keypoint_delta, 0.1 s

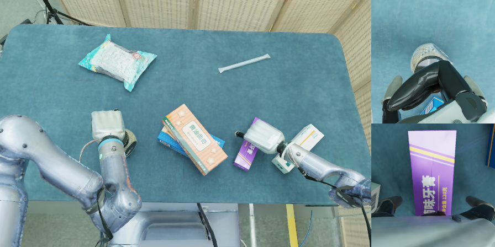R 259 794 221, 0 100 0, -87 0 48, 96, tips -12 75 130, -25 160 133, -25 77 86, -40 78 73, -56 70 69. L -182 696 217, 0 100 0, -10 0 100, 95, tips 11 69 133, 25 153 141, 32 71 98, 44 75 81, 57 70 67. Camera 822, 4 94 34, 100 -4 0

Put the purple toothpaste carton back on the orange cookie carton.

R502500500505500497495501503t500501500i500499500 L500500500500500506501500493t500500500i500499500
